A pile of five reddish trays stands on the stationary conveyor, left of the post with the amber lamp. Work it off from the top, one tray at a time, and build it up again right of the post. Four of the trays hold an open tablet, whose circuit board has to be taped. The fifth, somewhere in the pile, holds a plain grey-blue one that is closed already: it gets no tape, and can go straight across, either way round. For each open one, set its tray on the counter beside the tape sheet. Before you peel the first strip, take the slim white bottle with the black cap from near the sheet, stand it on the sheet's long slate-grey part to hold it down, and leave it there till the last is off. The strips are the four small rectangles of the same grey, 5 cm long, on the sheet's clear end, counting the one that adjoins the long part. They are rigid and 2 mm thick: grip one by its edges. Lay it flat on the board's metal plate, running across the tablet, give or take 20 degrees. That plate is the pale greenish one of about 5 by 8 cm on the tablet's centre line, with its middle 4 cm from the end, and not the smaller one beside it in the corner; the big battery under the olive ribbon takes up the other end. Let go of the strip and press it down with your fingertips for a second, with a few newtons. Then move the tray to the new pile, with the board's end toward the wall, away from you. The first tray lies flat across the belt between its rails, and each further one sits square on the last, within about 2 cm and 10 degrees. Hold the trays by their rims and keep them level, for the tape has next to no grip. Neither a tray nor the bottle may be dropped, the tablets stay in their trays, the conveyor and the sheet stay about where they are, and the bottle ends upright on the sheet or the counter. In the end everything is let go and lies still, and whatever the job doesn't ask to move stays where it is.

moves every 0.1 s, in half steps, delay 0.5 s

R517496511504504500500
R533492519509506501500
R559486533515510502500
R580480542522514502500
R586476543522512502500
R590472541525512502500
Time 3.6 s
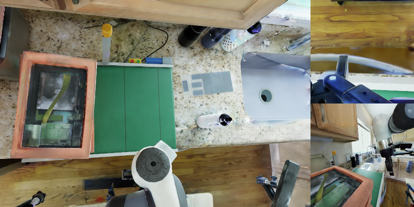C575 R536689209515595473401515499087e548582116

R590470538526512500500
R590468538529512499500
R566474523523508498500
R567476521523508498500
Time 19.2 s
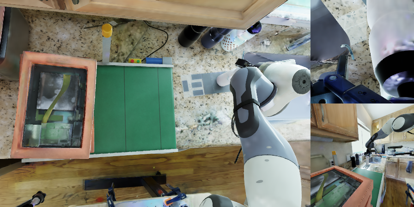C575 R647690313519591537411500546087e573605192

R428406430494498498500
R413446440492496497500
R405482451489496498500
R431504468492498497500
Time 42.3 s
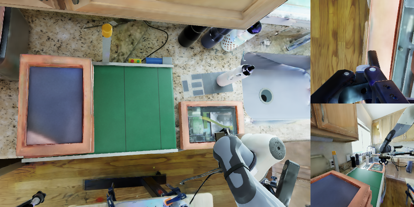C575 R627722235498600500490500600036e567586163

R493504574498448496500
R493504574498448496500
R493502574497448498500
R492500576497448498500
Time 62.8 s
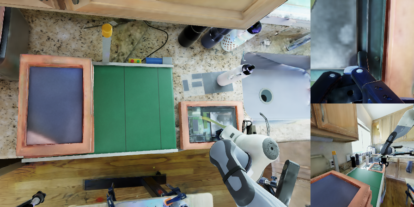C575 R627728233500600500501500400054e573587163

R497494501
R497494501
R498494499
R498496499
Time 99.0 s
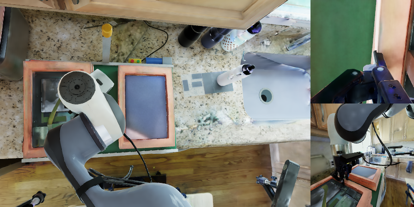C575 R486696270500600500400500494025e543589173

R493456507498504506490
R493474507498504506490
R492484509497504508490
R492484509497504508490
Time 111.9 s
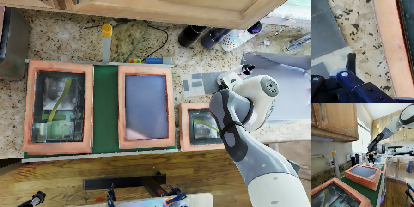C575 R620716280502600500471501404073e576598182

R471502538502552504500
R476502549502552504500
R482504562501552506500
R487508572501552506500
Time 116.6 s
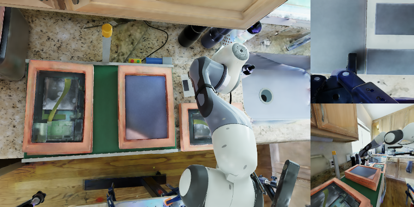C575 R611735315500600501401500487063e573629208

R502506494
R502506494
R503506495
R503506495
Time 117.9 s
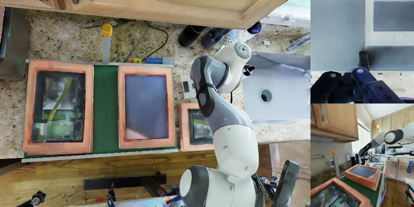C575 R610734314499600498401499487053e574628208

R482478413506542499490
R480482412507544497490
R481480429507538497490
R485478424509542496490
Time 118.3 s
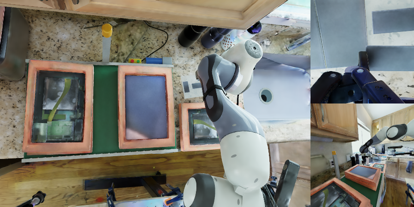C575 R612722310500600498400500495053e573620204

R488474419509546496490
R489474436509538496490
R494474432508542498490
R501474432509548496490
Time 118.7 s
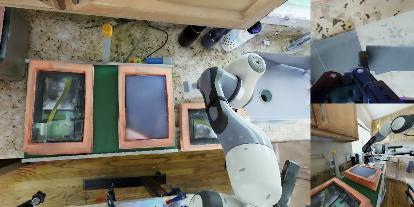C575 R612721295499600496402500518053e570608195

R514476430509554496490
R522478431509556496490
R532478439509558496490
R539478449509558496490
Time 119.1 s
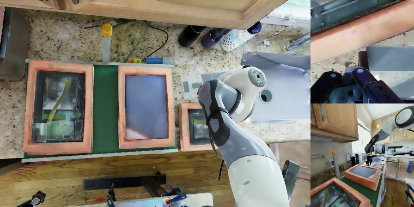C575 R612721284499600496407501536053e568602189

R549478460509558496490
R555480469509558496490
R562480473509558496490
R566482475509558496490
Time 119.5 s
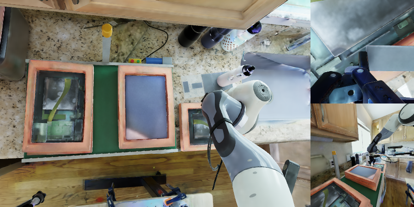C575 R617721273499600495419502558053e567597184

R567484476509558496490
R569488478509560496490
R571490479508560495490
R571492481508558495490
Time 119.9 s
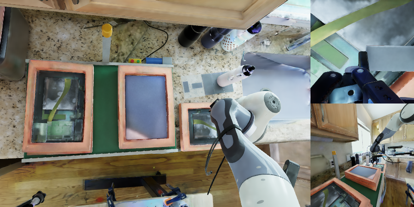C575 R624720265499600495436503577053e568595182

R551494495506542494490
R547500501506536494490
R542506508506532494490
R543508511508532495490
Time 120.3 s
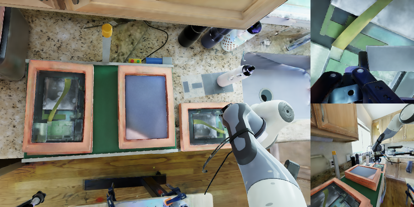C575 R636719258498600496464503593053e571595181

R542508512508526495490
R533510516506518494490
R523510520506512494490
R515510524506510494490
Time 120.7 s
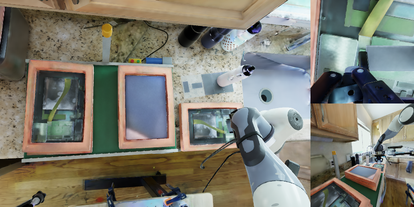C575 R644720253498600496484503599053e572596180

R513510525506508494490
R513510525506506494490
R512510526509506494490
R512506526509506494490
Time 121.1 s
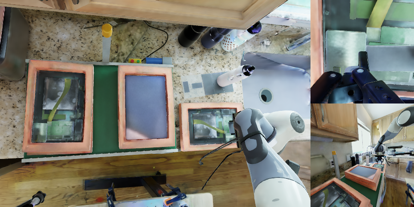C575 R647722251497600497494503600053e574597182

R512500526508506495490
R508496524508504495490
R510492525508504495490
R510490525508504495490
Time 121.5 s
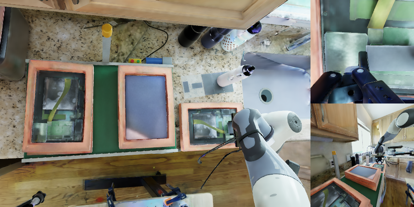C575 R648726251498600496496504600053e575599183

R510490525508504495490
R506492520505504496490
R503496514
R500498507
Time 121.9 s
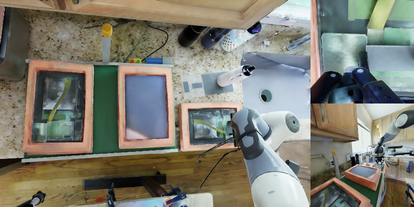C575 R648728251498600496497504600053e575600184

hold
hold
hold
hold
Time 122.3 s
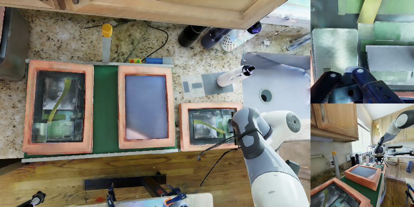C575 R649726253499600499498501600053e575600184

hold
hold
R502504501
R504510500
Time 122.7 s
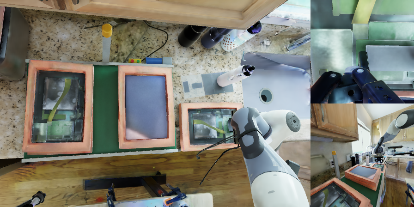C575 R649726254500600499499501600053e575600184

R506512502
R508514503
R506510502500498500520
R503504502502498501520
R502502501502498501520
R502502501502498501514
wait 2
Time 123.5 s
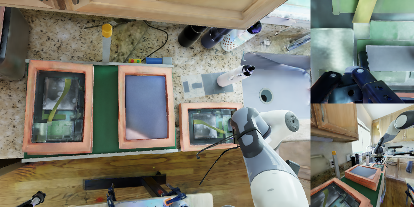C575 R650728254500600499499501600053e576600185

hold
hold
hold
hold
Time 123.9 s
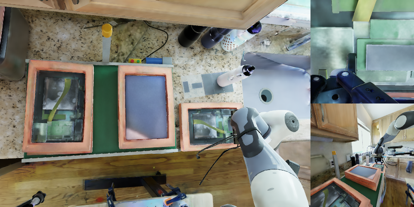C575 R650728254500600499499501600073e576601185

hold
R499490502
R498480503
R498476503
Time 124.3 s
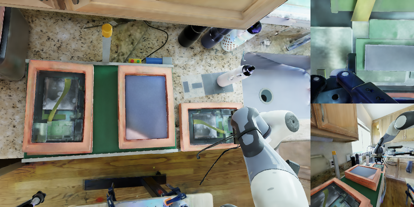C575 R650728254499600500498500600073e576601185

R496474500
R493478496
R491480492
R490482489497502501460
R489484488496502502460
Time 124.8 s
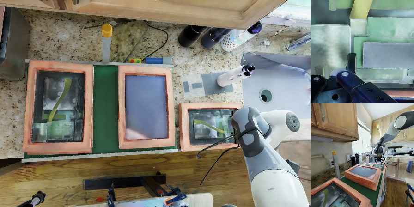C575 R651728255500600500498500600073e576601185

R489484488496502502460
R489484488496502502460
R490484489497502501463
R493488488497502501468
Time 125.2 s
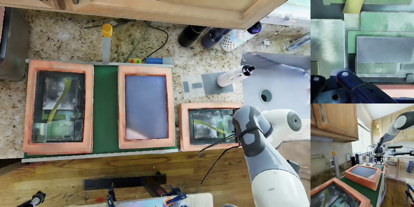C575 R652727256501600501498499600072e576601185

R495494490498502499482
R498500489
R496504491
R499504494
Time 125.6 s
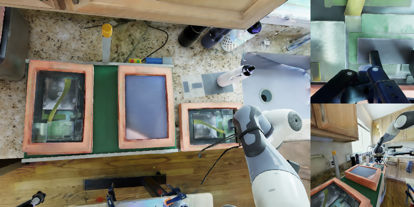C575 R651726256500600501498499600032e576601185

hold
hold
R503500502
R503500502
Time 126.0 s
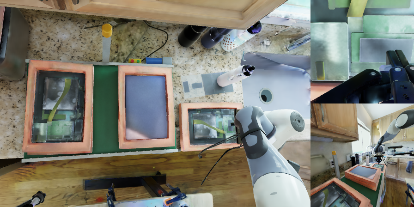C575 R650724255499600501499499600000e576600184

hold
R502506501
R502512501
R500512500
R501516503
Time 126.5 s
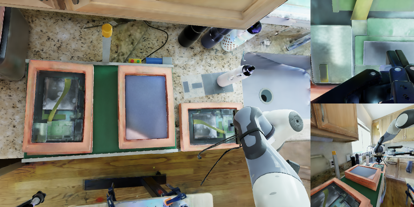C575 R650725254499600500499500600000e575599184

R500520504
R501520506
R501524506
R502526508
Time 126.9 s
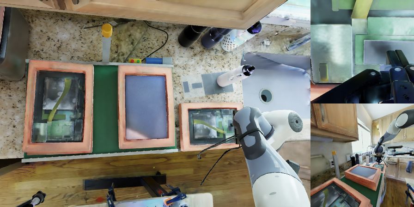C575 R650725254500600500499500600000e575599184

R502524508
R502522511
R502520511
R503518514
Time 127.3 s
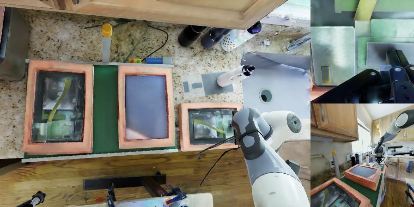C575 R650726254500600500499500600000e575599184

R503518514
R503516514
R503516514
R503516514
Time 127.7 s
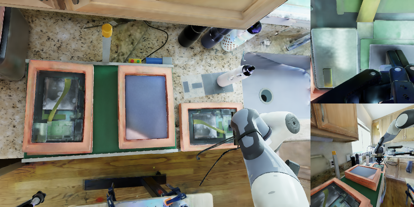C575 R650727253500600500499500600000e575600184

R503516514
R504514512
R504514512
R503514514
R503514514
R503514514
R504514512
R504514512
R504514512
R504494512
R504474512
R485448531500498500514
R465424544499498502510
R442430553498500503540
R428444556496500502540
R423462553496502502540
R445474531496502502528
R448480529494502501515
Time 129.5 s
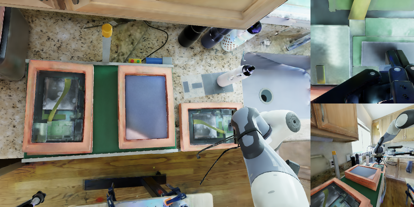C575 R650725256501600501498499600007e575600185

R451480533
R448482540
R456484536
R471502524
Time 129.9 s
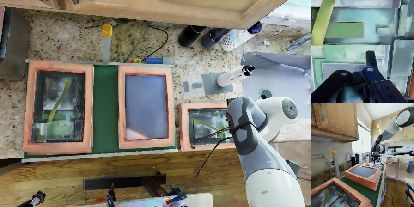C575 R639720267500600502498498600045e571599185

R486518510
R496526502
R501524503
R502518508
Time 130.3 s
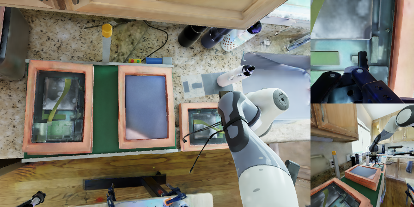C575 R632719273500600502498498600054e569599186

R502508508
R503504507
R505504503
R505506503
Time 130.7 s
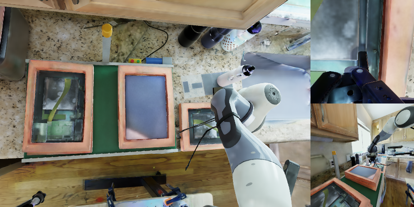C575 R626722276499600500498500600054e567601189

R506508502
R503504502
R503498502
R503494502
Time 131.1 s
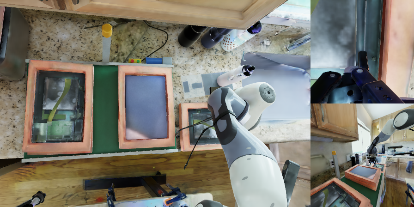C575 R626726277499600499497501600054e568603191

R503492502
R503492502
R503492502
R503494502
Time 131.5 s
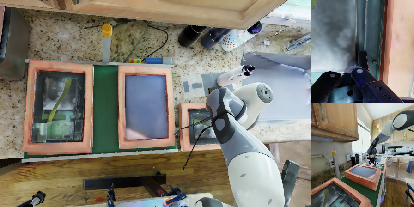C575 R626728277500600499497501600054e568604192

R503494499
R502496497
R500498496
R498498496
R497498498
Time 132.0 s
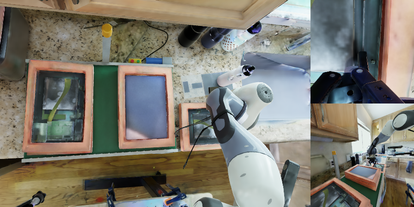C575 R626728278500600499498501600054e568604192

R497498498
R497498498
R497498498
hold
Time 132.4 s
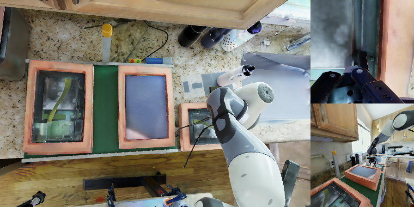C575 R627728278500600500499500600054e568604192

hold
R498498499500498500460
R498498499500498500460
R498498499500498500460
R498498499500498500465
R501502498501498498475
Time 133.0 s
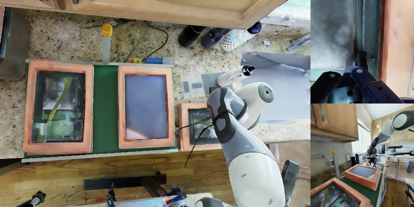C575 R627728277500600499499501600054e568604192

R501500498501498498475
R501500498501498498475
hold
hold
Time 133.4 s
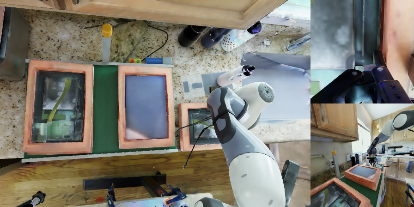C575 R626727278500600499498501600025e568604192

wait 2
R501492498
R501484498
R501460498
R501438498
R502400497
R500370493
R499346490
R499336490
R498338492497506501490
R500348493496506500490
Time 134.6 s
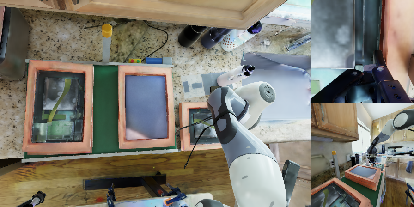C575 R627725278500600500497500600025e568602190

R500378496496506500490
R502404497494506498490
R506440499494508498490
R506464499495508497490
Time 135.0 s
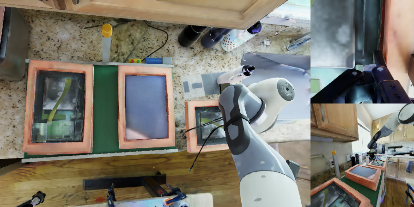C575 R627706278500600502495498600025e566596183

R506480499495506497490
R506484499495506497490
R504484500495506497490
R504484500495506497490
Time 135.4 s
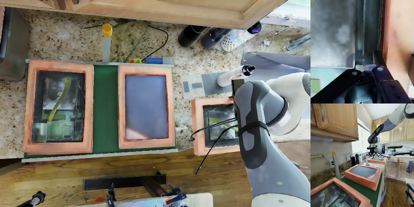C575 R626689277499600502495498600025e565592177

R504484500495506497490
R503486502
R503492502
hold
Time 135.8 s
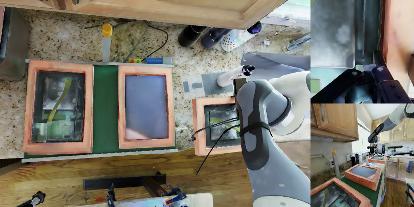C575 R626687277499600502496498600025e565592177

R503504502
R502506501
R502506501
R501504503
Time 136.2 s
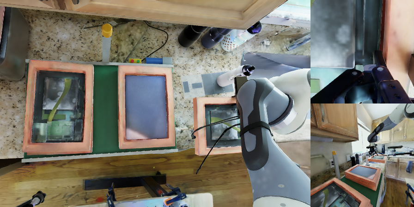C575 R626685277500600500498500600025e565592177

hold
hold
hold
hold
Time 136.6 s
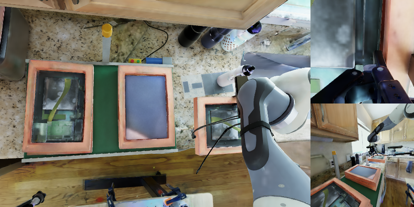C575 R626685277500600500499500600025e565592177

hold
hold
R479498499502494501490
R456496498502490501490
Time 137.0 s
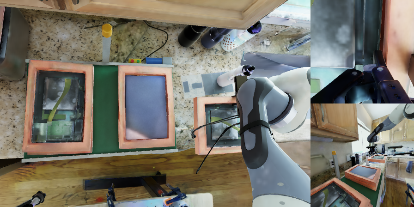C575 R627685277501600499498501600025e564592178

R428494497502484501490
R406492492502478501490
R391490485501476503490
R417488481503482502490
R417488478503480502490
R418488476503478502490
R404490479503474502490
R417492481505476503490
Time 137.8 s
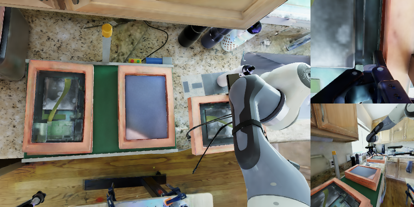C575 R618685280501600498492502600025e562591177

R415494484506472502490
R413494485506468502490
R404496486506464502490
R425496488504470500490
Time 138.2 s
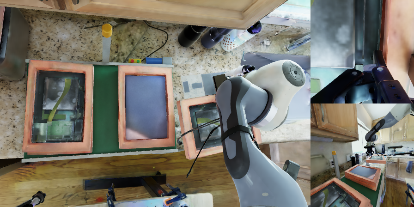C575 R607684279501600497483503599025e560589173

R422496488504468500490
R419496489504462500490
R422496488506462502490
R414496490506458502490
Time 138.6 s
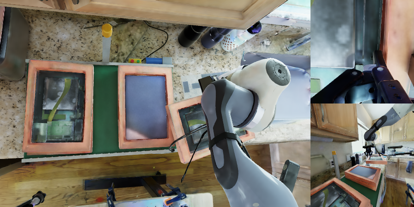C575 R594684279500600498471502596025e557587170

R409496487506456502490
R419496486504460500490
R414496483504458500490
R411496483504454500490
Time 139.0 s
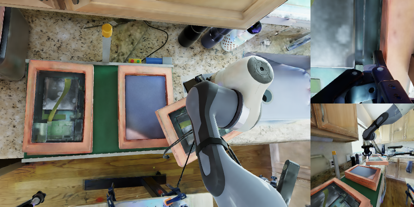C575 R584683279501600497459503591025e555586168

R423496484506460502490
R419494482506458502490
R416494479506454502490
R429494481504460500490
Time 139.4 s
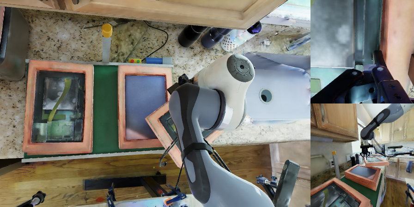C575 R570684280501600498441502581025e553585167

R423494479504458500490
R417496478504454500490
R433496479503460502490
R428496475505458503490
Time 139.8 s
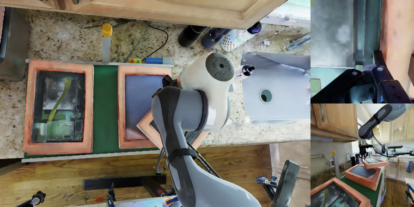C575 R559684280501600498428502569025e551585166

R423494475505454503490
R440494476506462502490
R429494474506458502490
R423494472506452502490
